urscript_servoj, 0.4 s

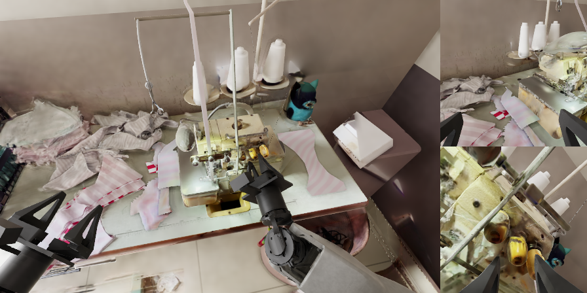R joints 2 -34 40 132 15 -47 -31, 479 -96 175, 100 1 0, 1 -70 72, 33. L joints -32 16 28 -139 29 22 35, 402 290 232, 87 -49 0, -49 -87 0, 89. Torso joints -415. Base. Head -10 50. Camera 169 52 622, 64 -11 -76, -18 -98 0
servoj([0.0423, -0.5961, 0.6969, 2.2996, 0.2632, -0.8212, -0.5381]) # right
rq_move(163) # right
servoj([-0.5583, 0.2806, 0.4910, -2.4202, 0.5085, 0.3889, 0.6184]) # left
rq_move(2) # left
set_torso([-0.415])
set_base([0.000, 0.000, 0.0000])
set_head([-0.1754, 0.8665])

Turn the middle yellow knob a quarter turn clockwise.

servoj([0.0451, -0.5671, 0.6650, 2.2823, 0.2939, -0.8051, -0.4869]) # right
rq_move(220) # right
rq_move(4) # left
